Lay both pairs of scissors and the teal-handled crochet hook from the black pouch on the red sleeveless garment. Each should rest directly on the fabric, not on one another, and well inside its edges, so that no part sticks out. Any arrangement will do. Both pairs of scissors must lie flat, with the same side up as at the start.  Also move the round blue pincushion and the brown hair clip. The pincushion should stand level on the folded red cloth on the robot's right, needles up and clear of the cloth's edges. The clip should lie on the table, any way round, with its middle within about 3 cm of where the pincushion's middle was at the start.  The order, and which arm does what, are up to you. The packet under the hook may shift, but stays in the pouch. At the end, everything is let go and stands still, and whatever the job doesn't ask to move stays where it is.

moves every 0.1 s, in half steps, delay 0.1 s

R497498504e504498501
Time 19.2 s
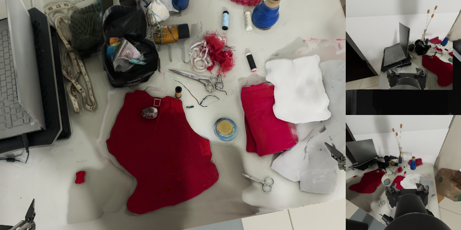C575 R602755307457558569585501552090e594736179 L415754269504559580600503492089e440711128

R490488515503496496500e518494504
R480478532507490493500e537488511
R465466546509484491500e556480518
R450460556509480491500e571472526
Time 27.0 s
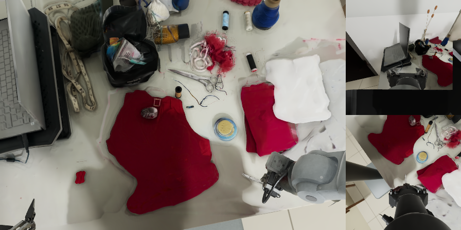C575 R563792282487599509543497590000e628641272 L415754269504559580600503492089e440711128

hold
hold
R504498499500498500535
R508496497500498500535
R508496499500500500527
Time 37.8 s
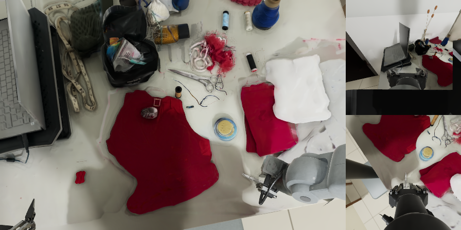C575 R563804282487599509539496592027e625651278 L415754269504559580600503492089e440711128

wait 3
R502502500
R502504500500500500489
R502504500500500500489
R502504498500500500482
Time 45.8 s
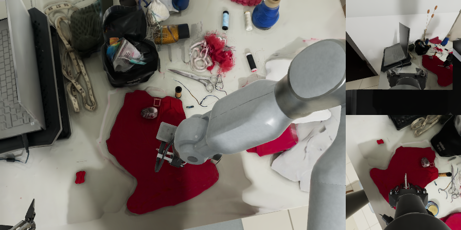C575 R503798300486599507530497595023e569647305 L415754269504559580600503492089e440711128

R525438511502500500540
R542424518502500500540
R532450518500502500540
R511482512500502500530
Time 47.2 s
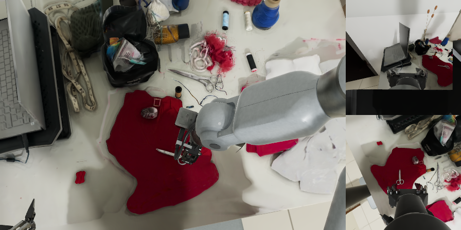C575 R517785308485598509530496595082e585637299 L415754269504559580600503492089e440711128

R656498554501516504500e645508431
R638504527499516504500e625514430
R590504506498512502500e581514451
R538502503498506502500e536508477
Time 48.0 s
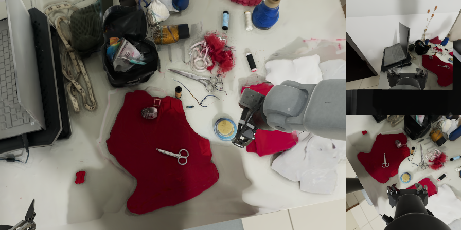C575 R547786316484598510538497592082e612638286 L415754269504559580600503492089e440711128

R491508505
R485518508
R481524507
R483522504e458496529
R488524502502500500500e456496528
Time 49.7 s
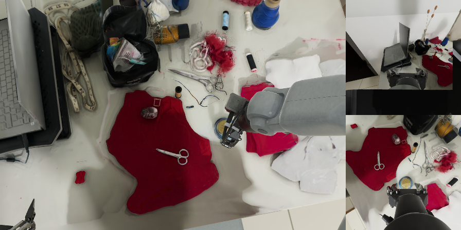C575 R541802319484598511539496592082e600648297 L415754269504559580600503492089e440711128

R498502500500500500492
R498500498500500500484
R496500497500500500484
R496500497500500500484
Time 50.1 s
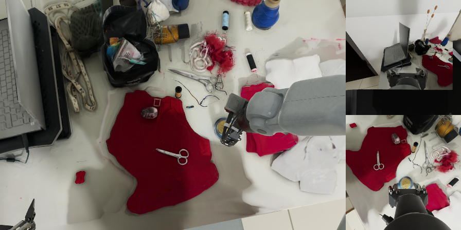C575 R541803320484598511539496592068e599648297 L415754269504559580600503492089e440711128

R498500500500500500484
R498500498498500500484
R498500498498500500492
R500502500500500500492
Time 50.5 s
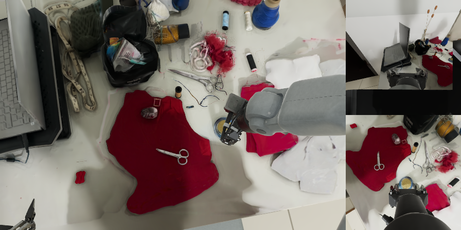C575 R541803319484598511539497592062e599648297 L415754269504559580600503492089e440711128

R500490500500500500492
R500476500
R502452502
R502436502
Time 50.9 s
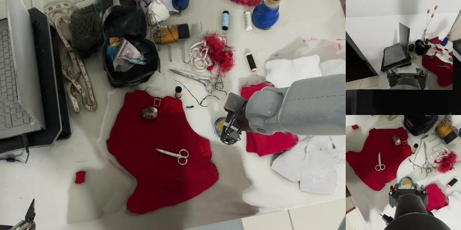C575 R541800319484598510539497592062e600646296 L415754269504559580600503492089e440711128

R499456504
R499484504e497482495
Re494492501
hold
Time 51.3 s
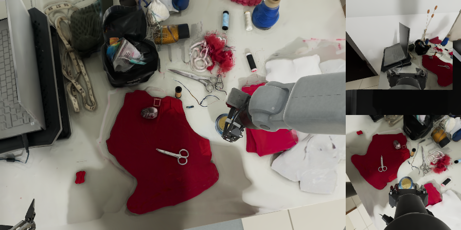C575 R541793319484598511539497592062e602641294 L415754269504559580600503492089e440711128

hold
hold
R516482498500508500490
R533466494500516500490
R537470497500518500490
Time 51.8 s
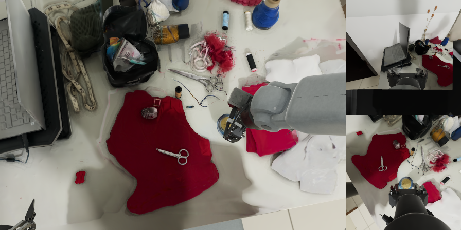C575 R543791319484598511542497591062e603639292 L415754269504559580600503492089e440711128

R531484498500516500490
R529492498500514500490e512486484
R531492496500514500490e510484485
R529492498502512500490
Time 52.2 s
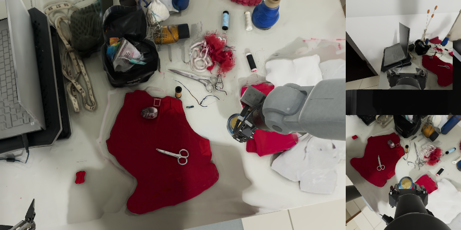C575 R549788318486598512552497585062e608636288 L415754269504559580600503492089e440711128

R527496498502514500490
R527500496500516500490
R529500494500516500490
R531500494500518500490
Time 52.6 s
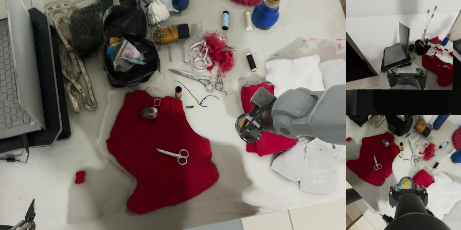C575 R554787318487598515560496580062e612635285 L415754269504559580600503492089e440711128

R527500496498516502490e510494487
R527504496500514502490e507496491
R530508500500514498490
R529510494500514500490
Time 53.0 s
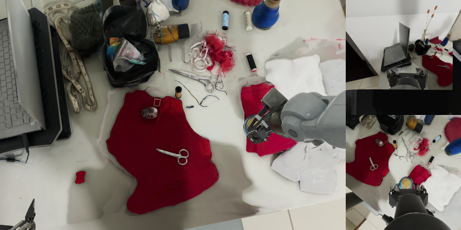C575 R560788317488598516569497573062e615635282 L415754269504559580600503492089e440711128

R529510496500514500490
R527508494500514500490
R523512497500512500490
R521518497500510500490
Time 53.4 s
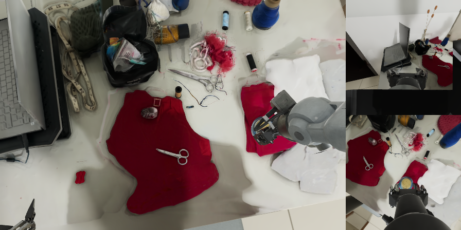C575 R565789316490598517575496566062e618636280 L415754269504559580600503492089e440711128

R523522497500510500490
R523522495498510500490
R519524497498506500490
R512526500
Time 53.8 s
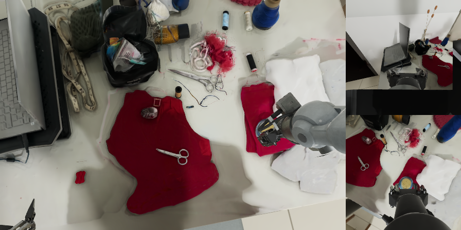C575 R569793316491598517579497561062e619639280 L415754269504559580600503492089e440711128

R506524499
R504518499
R502510498500500500519
R500504500500500500519
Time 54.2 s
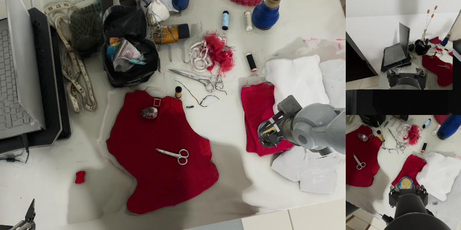C575 R570797315491598516579497561064e619642281 L415754269504559580600503492089e440711128

R500500502502500500515
hold
R498478500
R498456500
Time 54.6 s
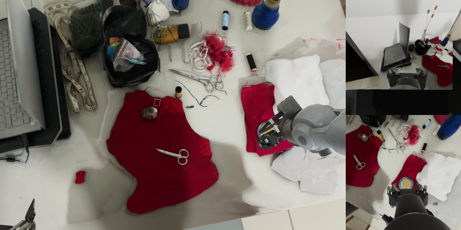C575 R570797315491598517579497561080e619641280 L415754269504559580600503492089e440711128

R483422508500502502492
R470400510500502502492
R474432517504500501484
R490476511504498501484
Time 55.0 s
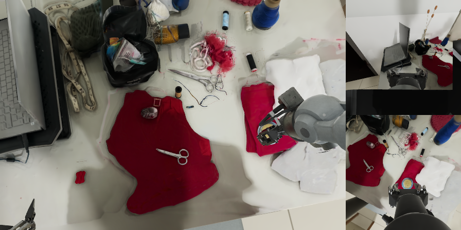C575 R567784315491598515580498560074e621633275 L415754269504559580600503492089e440711128

R500498500500498500484
R500500500500500500491
hold
hold
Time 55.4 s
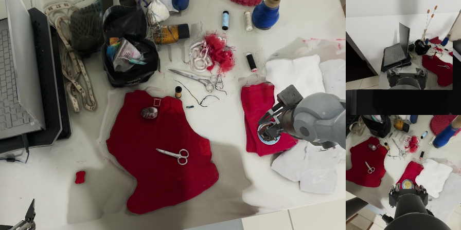C575 R566781316491598517579497561055e621631274 L415754269504559580600503492089e440711128

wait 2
R490498513502494500500e493500507
R461496549508478501500e472498530
R417492588512454502500e440502558
R365494601512436504500e412510583
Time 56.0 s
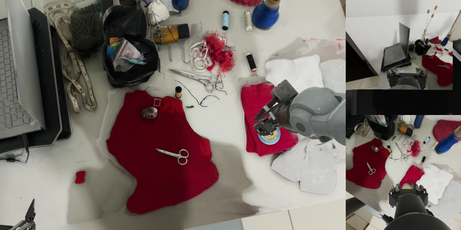C575 R560780323488597519572496570055e616632278 L415754269504559580600503492089e440711128

R319502586509424505500e390528594
R283514549505418507500e378546596
R273524507499420508500e375562586
R288528473495430507500e384568569
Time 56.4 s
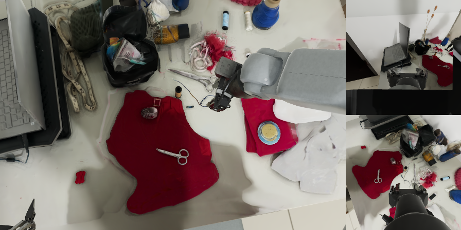C575 R529780337475596515532493595055e599636293 L415754269504559580600503492089e440711128

R330524460495446505500e404562549
R391516467495468503500e440544528
R454508486498488502500e472520510
R490504497
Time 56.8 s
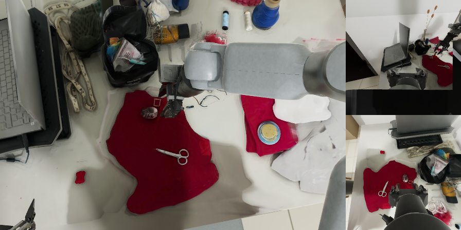C575 R494784331468595501493497600055e581648304 L415754269504559580600503492089e440711128

hold
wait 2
R492510501500494500500
R484520500500490500500
R482524500500488500500
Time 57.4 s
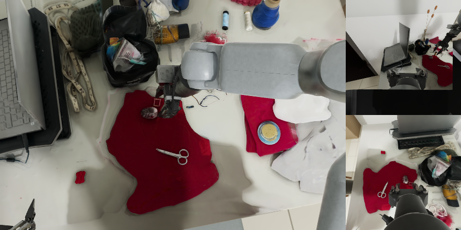C575 R493785331467594500490497599055e579649305 L415754269504559580600503492089e440711128

R486518498500490500500
R490520499500492498500
R490526499500492498500
R488530496498490500500
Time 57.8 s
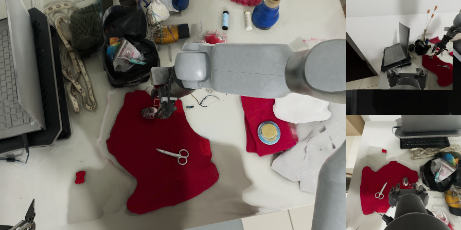C575 R490789331468595498483496598055e574652306 L415754269504559580600503492089e440711128

R490528497498490500500
R494530499
R494530497
R496522497
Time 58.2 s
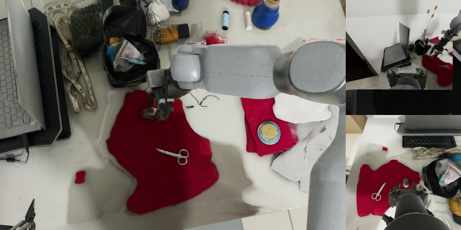C575 R488794331468595496478497597055e570655307 L415754269504559580600503492089e440711128

R496518499
R496516501
R498514500e506520501
R500512500e510520501
